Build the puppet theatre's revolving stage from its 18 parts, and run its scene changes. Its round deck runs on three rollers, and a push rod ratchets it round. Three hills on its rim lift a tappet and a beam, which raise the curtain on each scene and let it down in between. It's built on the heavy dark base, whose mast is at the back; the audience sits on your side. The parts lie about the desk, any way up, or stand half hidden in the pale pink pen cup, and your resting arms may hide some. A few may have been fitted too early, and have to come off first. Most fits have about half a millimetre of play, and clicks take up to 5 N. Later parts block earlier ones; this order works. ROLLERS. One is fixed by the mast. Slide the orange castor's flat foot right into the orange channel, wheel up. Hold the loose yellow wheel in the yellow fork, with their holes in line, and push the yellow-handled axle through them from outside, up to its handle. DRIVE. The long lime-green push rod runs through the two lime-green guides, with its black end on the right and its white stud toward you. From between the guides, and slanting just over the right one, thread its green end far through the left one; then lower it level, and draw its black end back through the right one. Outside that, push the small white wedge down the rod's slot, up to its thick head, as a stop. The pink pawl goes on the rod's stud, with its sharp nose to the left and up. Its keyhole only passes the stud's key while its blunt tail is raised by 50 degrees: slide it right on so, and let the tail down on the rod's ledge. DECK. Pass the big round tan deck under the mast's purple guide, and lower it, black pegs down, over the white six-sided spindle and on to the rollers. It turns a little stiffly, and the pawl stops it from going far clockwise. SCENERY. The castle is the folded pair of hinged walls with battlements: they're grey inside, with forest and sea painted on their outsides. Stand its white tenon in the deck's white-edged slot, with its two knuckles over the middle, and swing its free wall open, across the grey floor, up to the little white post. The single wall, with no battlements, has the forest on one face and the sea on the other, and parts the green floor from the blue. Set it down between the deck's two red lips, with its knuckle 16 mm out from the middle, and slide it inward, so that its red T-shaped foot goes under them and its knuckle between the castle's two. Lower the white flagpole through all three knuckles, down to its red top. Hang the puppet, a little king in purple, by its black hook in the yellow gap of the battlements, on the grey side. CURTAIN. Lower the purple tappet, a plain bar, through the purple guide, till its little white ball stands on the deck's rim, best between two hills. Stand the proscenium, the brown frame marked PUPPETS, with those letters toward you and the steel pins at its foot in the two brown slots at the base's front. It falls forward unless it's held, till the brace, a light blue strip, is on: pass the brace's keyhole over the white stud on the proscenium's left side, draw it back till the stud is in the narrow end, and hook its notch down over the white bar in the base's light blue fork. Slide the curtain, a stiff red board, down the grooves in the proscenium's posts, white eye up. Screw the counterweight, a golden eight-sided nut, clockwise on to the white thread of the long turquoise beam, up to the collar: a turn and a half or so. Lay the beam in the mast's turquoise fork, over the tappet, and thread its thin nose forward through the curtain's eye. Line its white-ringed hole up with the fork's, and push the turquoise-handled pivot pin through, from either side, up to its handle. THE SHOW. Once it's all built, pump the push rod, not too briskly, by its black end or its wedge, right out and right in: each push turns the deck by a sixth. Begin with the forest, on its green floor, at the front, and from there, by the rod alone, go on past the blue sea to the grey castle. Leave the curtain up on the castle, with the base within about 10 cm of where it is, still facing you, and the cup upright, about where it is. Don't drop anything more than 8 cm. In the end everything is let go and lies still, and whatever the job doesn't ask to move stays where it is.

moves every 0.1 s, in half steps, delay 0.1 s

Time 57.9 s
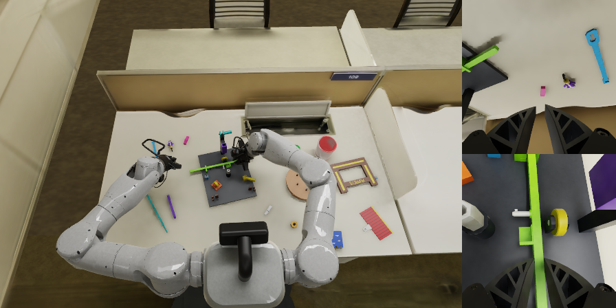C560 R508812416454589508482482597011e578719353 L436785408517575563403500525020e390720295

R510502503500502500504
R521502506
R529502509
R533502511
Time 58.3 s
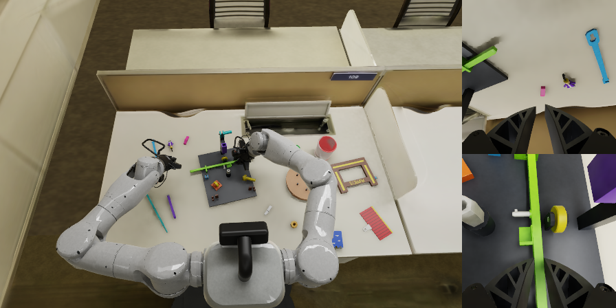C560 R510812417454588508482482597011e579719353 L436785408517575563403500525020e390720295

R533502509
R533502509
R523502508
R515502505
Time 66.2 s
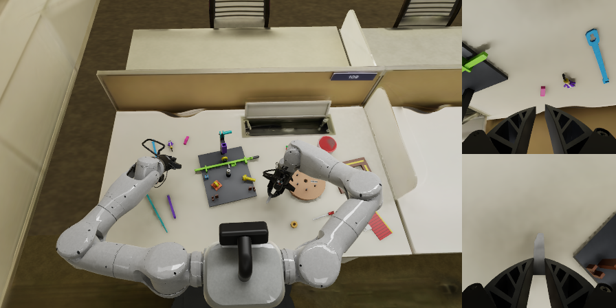C560 R547800374475593472409487539011e609707337 L436785408517575563403500525020e390720295

R454446605573468489490
R446460604571466489490
R444472604573466489490
R442490602573468489490
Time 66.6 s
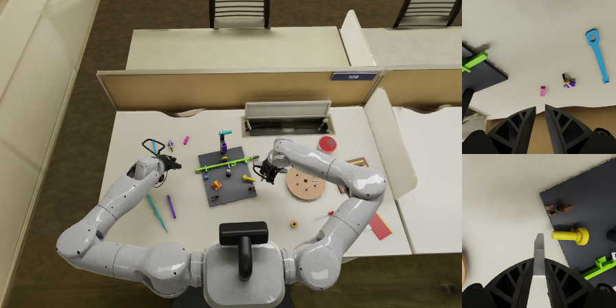C560 R539792398485597522402484507011e606702339 L436785408517575563403500525020e390720295

R443504598569468487490
R454524581559470488490
R463534572553474489490
R479534550539482490490
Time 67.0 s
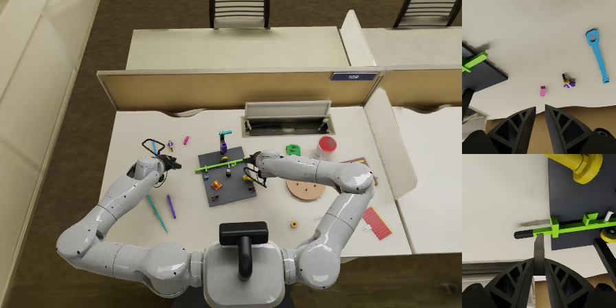C560 R529794419484577562402495481011e600705343 L436785408517575563403500525020e390720295

R485528532525488494490
R492514517512494499490
R498506502
R498498502
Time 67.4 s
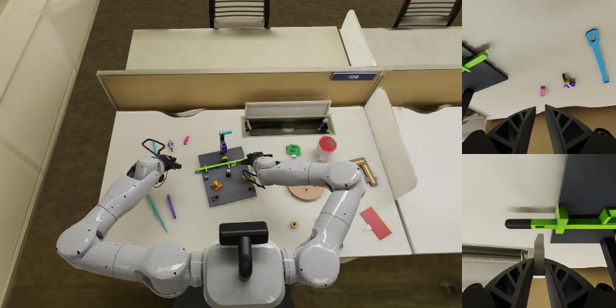C560 R527798422482570569403500475011e596709346 L436785408517575563403500525020e390720295

hold
R498508500498500498505
R500516500494498497500
R500518498494498499500
R500512500
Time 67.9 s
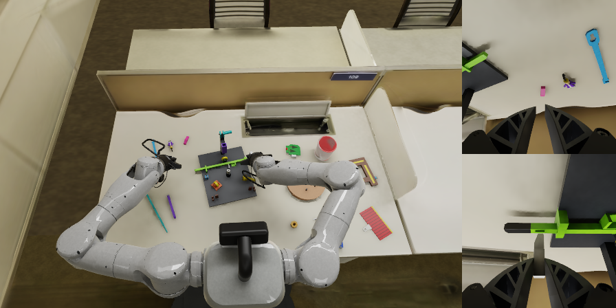C560 R527800422483572567403501474011e596709347 L436785408517575563403500525020e390720295

R500510498
R498508500
R498516500
R498522498
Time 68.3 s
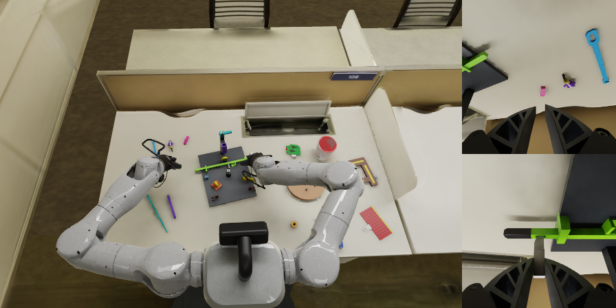C560 R527802422483572567403500474011e595710347 L436785408517575563403500525020e390720295

R500520498
R498516500
R498514500
R498510500
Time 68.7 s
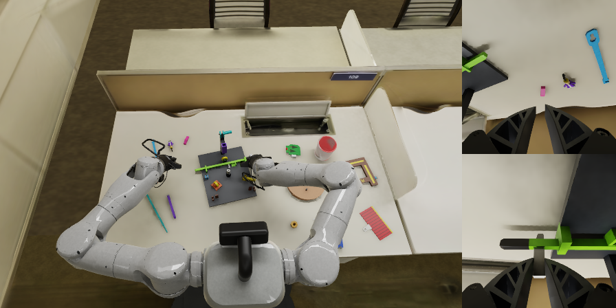C560 R527806422483572567403501474011e594712348 L436785408517575563403500525020e390720295

R498504500
R500504498
hold
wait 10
R500502500500500500514
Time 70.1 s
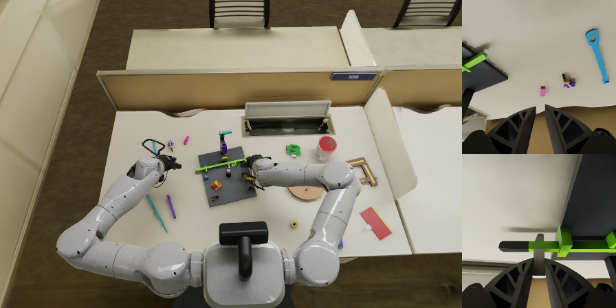C560 R527806422483572567403500474011e594712348 L436785408517575563403500525020e390720295

R500500502500500500510
R515498505500500500505
R527498507
R537496512
